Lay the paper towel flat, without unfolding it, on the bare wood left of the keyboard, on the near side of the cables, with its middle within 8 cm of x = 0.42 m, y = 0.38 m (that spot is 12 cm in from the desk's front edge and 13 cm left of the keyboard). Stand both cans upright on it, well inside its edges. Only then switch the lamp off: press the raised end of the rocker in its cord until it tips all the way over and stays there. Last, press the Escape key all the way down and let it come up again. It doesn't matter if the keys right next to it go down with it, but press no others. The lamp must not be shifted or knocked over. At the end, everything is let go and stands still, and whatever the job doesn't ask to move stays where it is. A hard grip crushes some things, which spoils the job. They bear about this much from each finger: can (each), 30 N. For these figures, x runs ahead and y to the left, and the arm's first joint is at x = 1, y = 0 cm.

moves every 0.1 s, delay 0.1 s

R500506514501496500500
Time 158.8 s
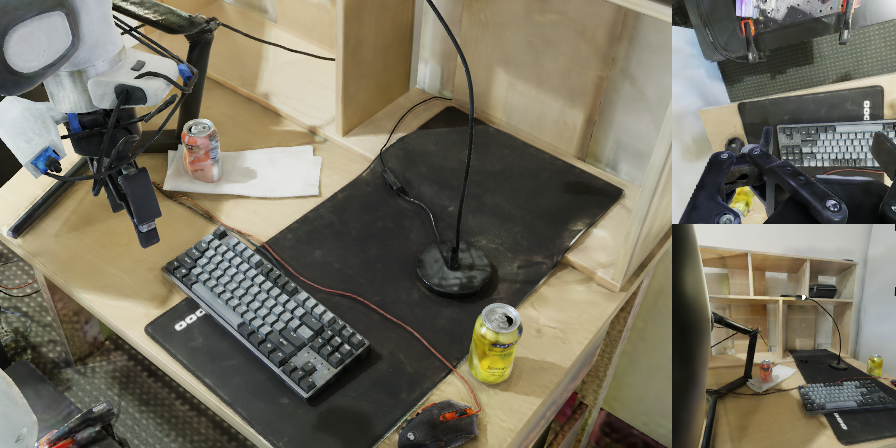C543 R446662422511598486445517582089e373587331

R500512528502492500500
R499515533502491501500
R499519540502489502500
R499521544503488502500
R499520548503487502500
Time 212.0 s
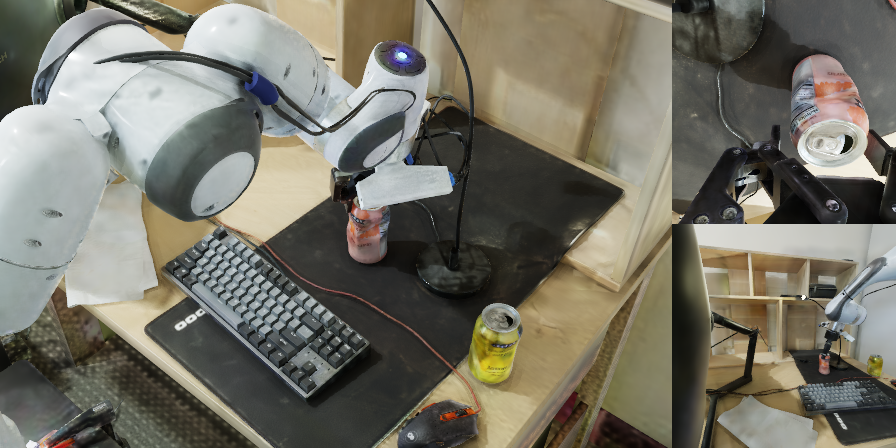C543 R518722501494596526403500477071e462603400

R498500499
R498501499
R498500499
R498500499
hold
hold
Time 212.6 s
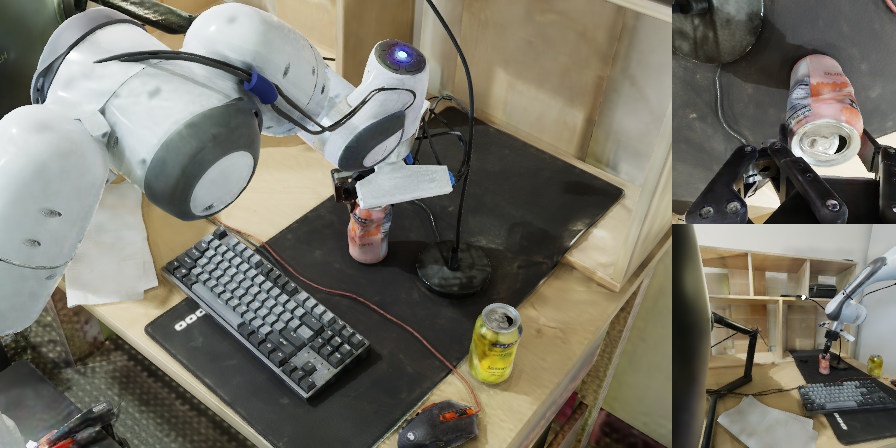C543 R518722500494597525403500477063e462602399

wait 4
R501500502
R501501502
R501500502
R501500502
R501500502
R501501502
R501501502
R501501502
R501501501
R501501501
R501502501
R501502501
hold
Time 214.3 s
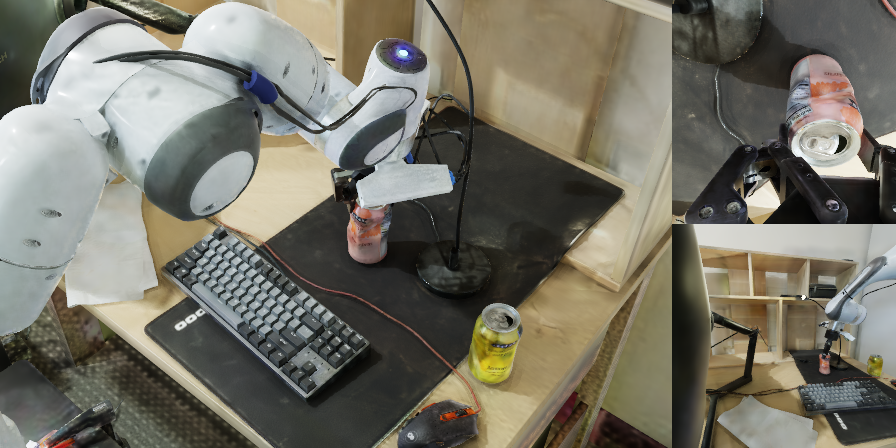C543 R518722500493597525403499477063e462602399

hold
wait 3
R499481500
R498461500
R488446500
R477436499
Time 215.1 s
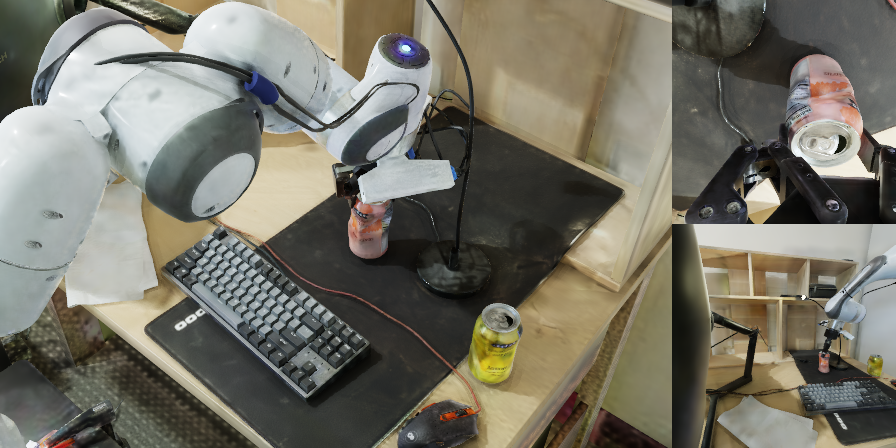C543 R518719502493596525403499476063e461602399

R477449496
R480467493
R485485489499504501500
R489496488499504501500
R492499490499503501500
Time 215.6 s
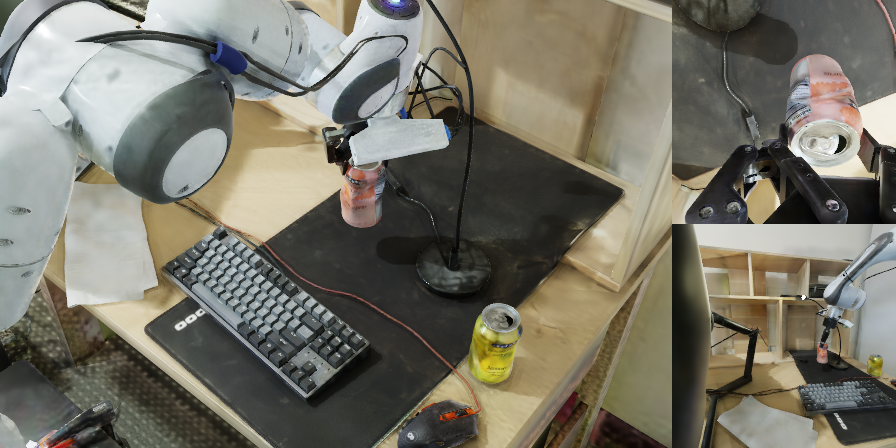C543 R514705503493596525403500475063e456595396

R496498494
R499497497
R501497500
R502498502
R502499503
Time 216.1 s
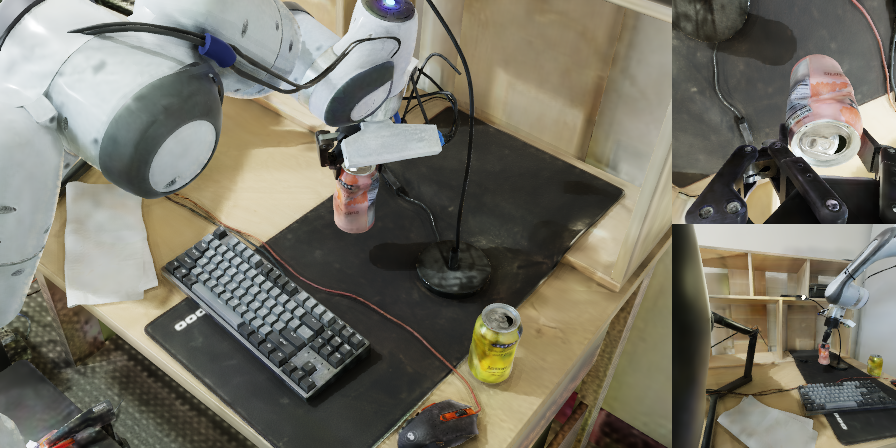C543 R512704500493597524403499477063e454593395

R502501504
R501501504
R501502504
R500502503
R500502503
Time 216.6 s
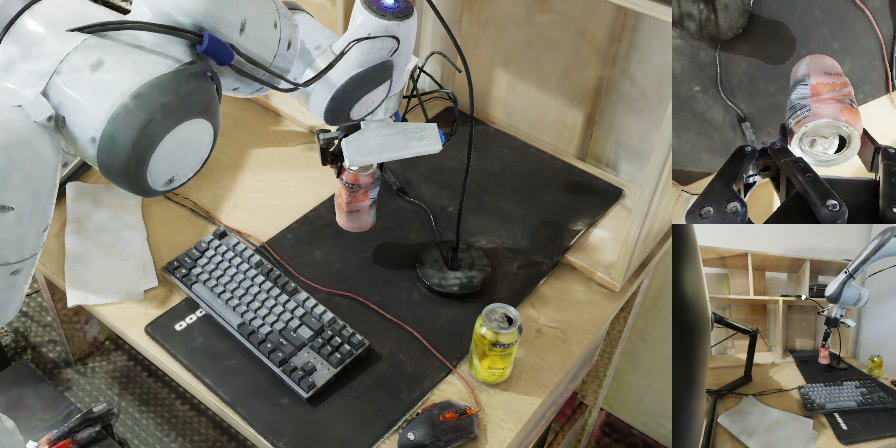C543 R513704500494597525403499477063e454593395

R501502502
R501501501
R501501501
R501501501
R501501502
R501501502
R501501502
R501501502
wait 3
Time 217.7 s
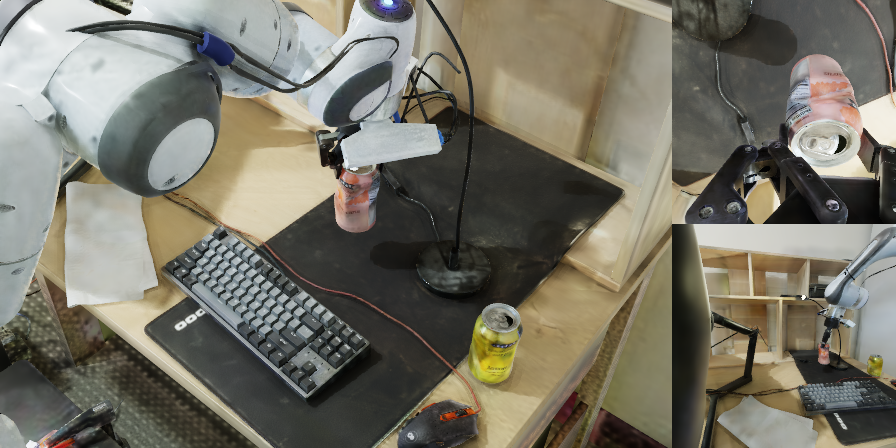C543 R512704501494597525403500477063e454593396

R501499501
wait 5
R484500502
R470500504
R463500504
R454500502
R450498498
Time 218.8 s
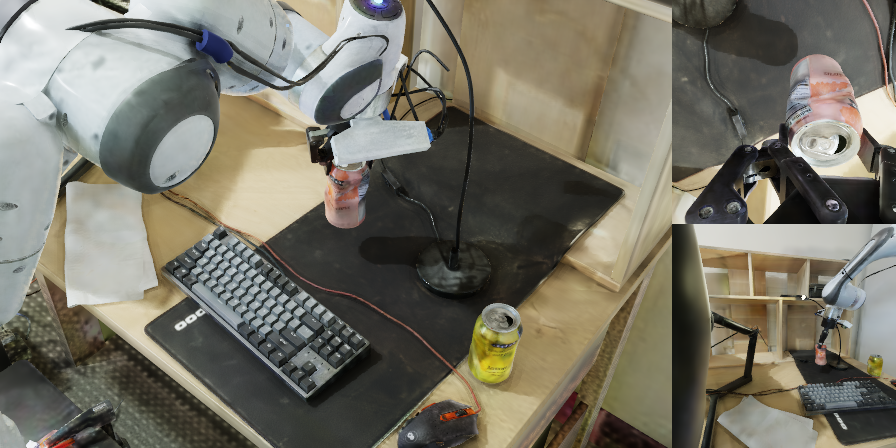C543 R507705504492596526403499476063e453593397

R448495495
R447494493
R446493491499502498500
R447494490499502498500
R447495490499502498500
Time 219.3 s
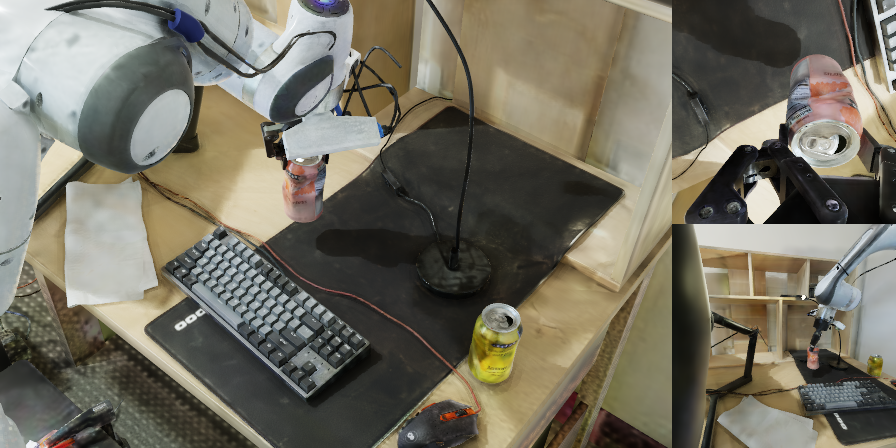C543 R489706508491596526403498476063e447589397

R448495490499502497500
R449495490499501497500
R449495490
R449495490
R450495491
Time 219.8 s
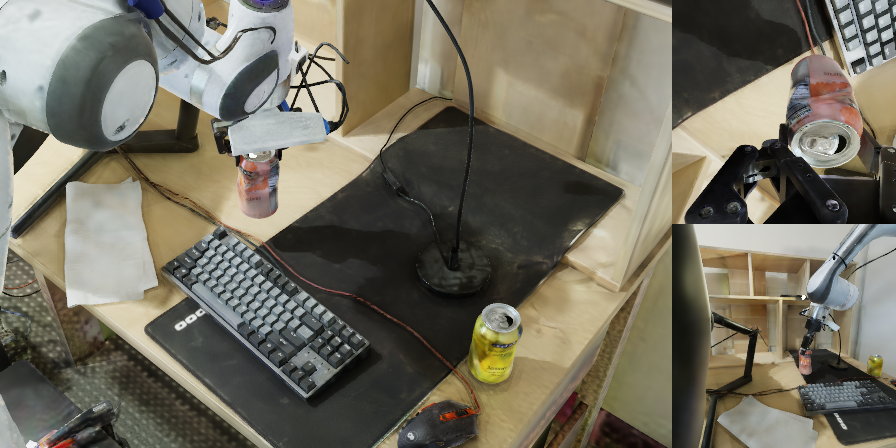C543 R471706510492596526403498475063e440585398

R450496491
R451496491
R452496491
R452496491499502498500
R453496492499502497500
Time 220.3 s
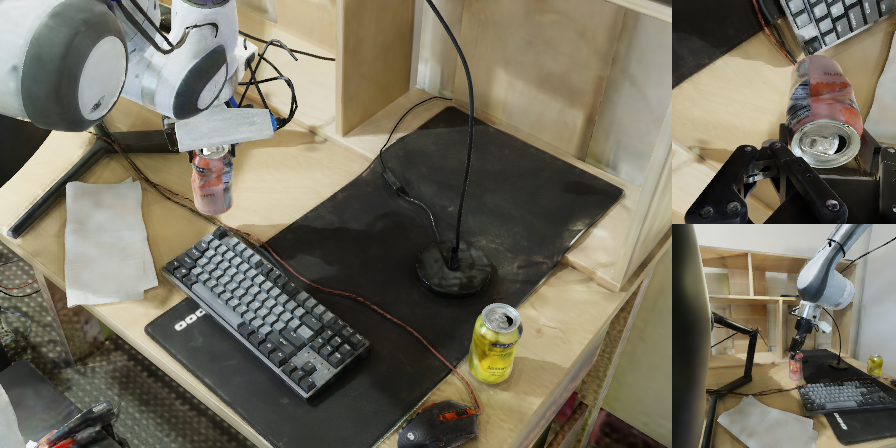C543 R452706512491596525403498476063e433583398

R454496492500502497500
R454496492500501497500
R455497491500501496500
R456497491499500496500
R456497492499500496500
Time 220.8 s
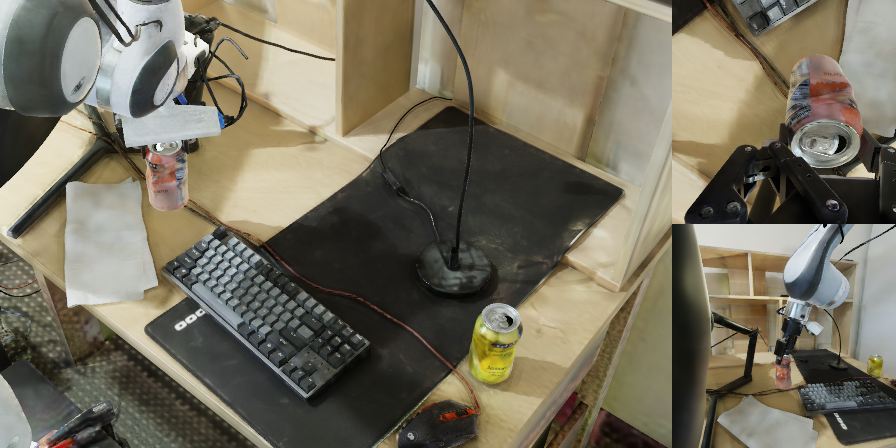C543 R433705514490596526403496477063e427582399

R456497493499500496500
R458497494500501496500
R458499494500501495500
R458501494500501495500
R459502494500500496500
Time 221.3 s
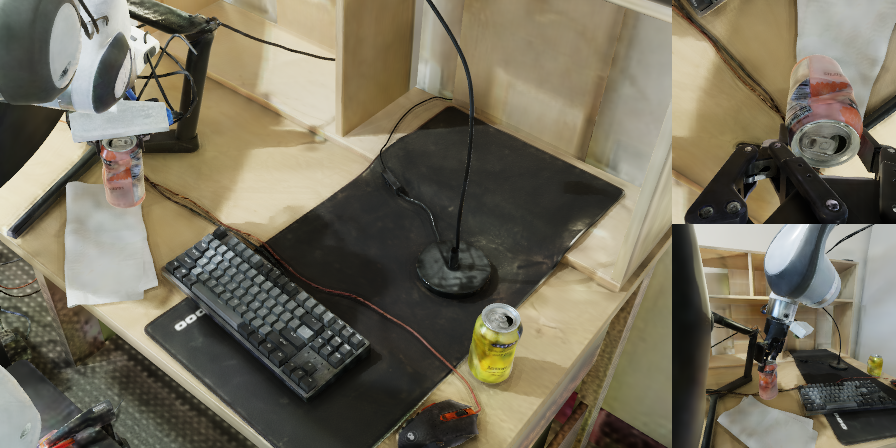C543 R414705516490596525403496477063e423582401

R468515494500500496500
R479525494501500497500
R488533495501501497500
R494533495
R498530496
